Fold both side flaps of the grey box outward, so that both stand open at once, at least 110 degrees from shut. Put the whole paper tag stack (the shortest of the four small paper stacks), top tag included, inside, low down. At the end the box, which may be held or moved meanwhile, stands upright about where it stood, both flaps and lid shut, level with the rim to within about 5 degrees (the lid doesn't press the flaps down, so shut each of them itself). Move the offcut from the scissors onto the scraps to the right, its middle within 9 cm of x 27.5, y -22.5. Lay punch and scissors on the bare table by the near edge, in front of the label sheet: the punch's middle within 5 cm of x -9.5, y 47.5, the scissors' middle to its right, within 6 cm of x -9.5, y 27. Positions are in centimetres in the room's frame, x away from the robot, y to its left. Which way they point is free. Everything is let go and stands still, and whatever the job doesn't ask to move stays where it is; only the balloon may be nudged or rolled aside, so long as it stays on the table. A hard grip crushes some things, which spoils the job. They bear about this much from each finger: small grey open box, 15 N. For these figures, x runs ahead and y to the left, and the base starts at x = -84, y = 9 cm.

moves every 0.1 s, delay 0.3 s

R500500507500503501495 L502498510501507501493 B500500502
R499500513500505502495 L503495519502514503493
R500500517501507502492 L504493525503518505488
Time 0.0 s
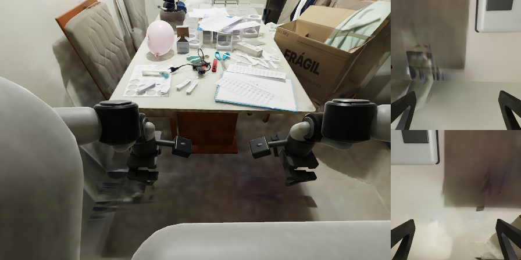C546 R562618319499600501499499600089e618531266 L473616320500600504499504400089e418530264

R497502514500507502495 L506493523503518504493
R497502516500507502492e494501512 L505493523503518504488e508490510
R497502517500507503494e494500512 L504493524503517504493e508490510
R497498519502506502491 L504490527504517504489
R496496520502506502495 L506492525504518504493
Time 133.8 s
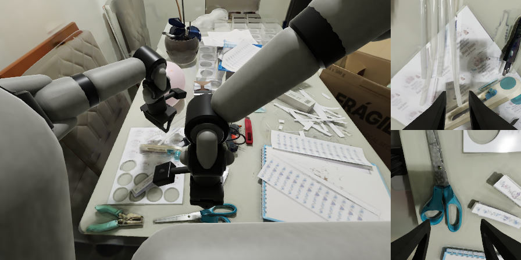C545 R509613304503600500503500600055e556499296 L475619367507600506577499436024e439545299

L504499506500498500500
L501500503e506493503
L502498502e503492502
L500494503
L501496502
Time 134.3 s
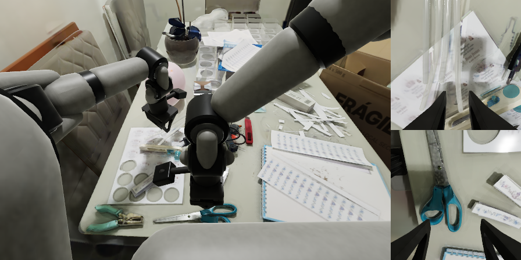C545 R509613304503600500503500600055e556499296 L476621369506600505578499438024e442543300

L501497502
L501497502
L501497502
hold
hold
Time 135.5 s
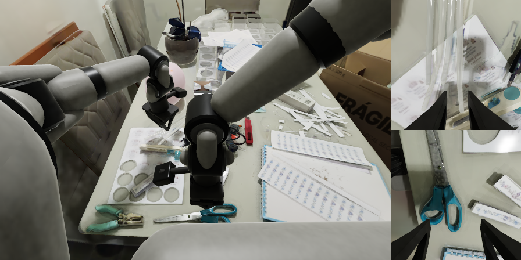C545 R509613304503600500503500600055e556499296 L476622370505600506579500438019e444542301

L499511499e507494503
L499507500500500502500
L501503502
L502504501
L499506500
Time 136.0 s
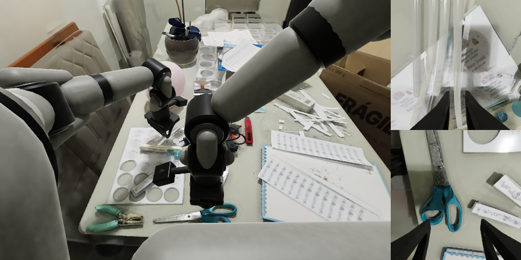C545 R509613304503600500503500600055e556499296 L476628368503600504579500439016e446543302

L498507500
L499509499
L500508499e504498501
L500505499499500500495e503497501
L499501499499500500495
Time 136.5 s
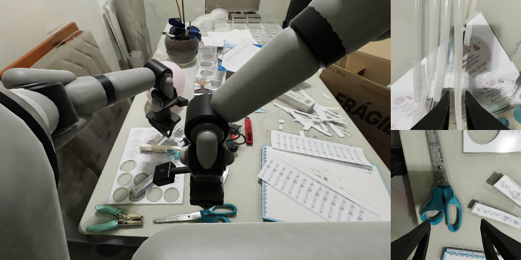C545 R509613304503600500503500600055e556499296 L477630369503600505579500439016e447543303

L499501499499500500494
L499501498499500500495
hold
hold
hold
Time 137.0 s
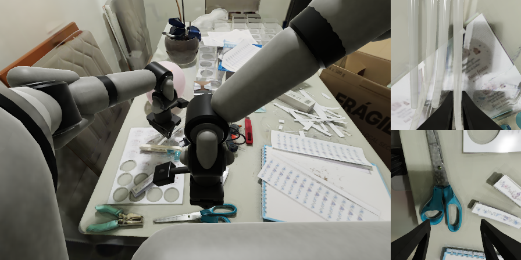C545 R509613304503600500503500600055e556499296 L477631370504600504579500439007e448543303

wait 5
L499499500
L500497500
L503498503501503500500
L506498507501507500500
L507498510501508500500
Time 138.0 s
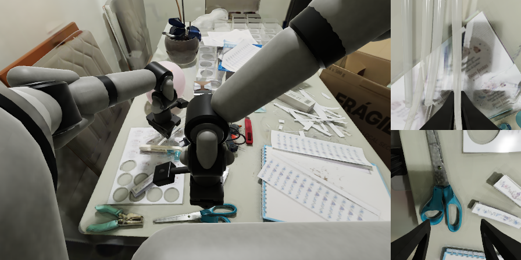C545 R509613304503600500503500600055e556499296 L477631369503600503579499439007e449543304

L510498511501508499500
L508498508502505499511
L505499504501502500511
L502500503501500500508
L502500502
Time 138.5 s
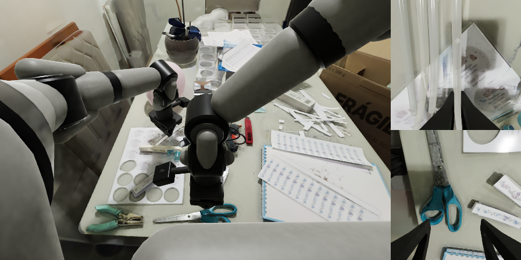C545 R509613304503600500503500600055e556499296 L479630372504600503572499431009e451541305

L501499502
L500500502
L501489502
L501477502
L500464500
L495458499
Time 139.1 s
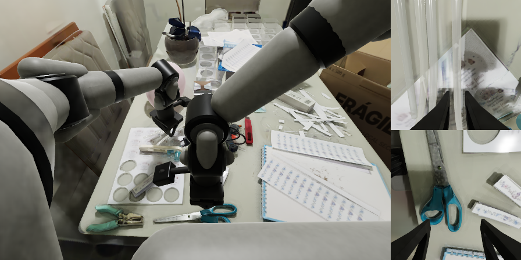C545 R509613304503600500503500600055e556499296 L480628372504600504572499431016e451538304

L493456497
L494455497
L496473498
L497491498
L499503496e501496499
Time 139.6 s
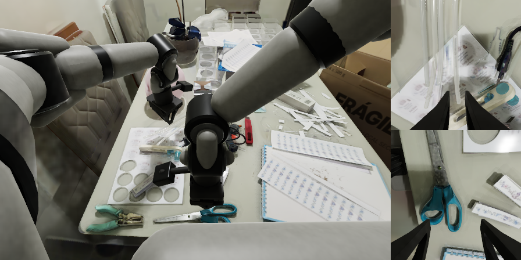C545 R509613304503600500503500600055e556499296 L479610372504600505572500431016e449531303

L499503496e501497499
hold
hold
hold
hold
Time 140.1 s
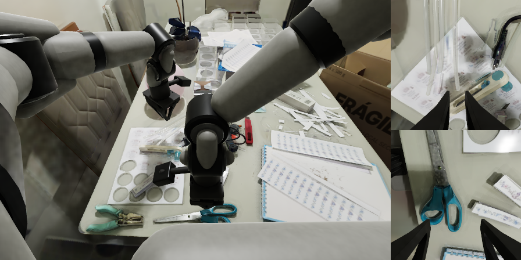C545 R509613304503600500503500600055e556499296 L478608371503600503572500431016e448527302

hold
hold
hold
hold
hold
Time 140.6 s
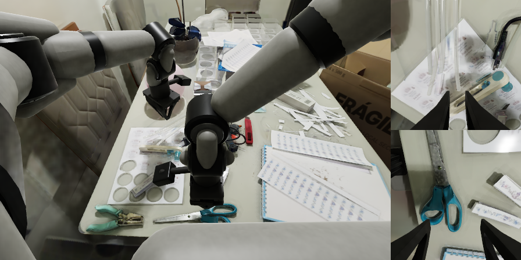C545 R509613304503600500503500600055e556499296 L478608371503600504572500431016e448527302

hold
hold
hold
hold
hold
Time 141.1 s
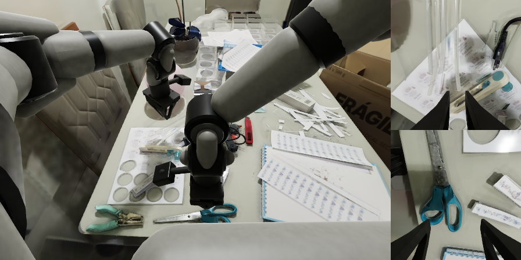C545 R509613304503600500503500600055e556499296 L478608371503600504572500431016e448527302

hold
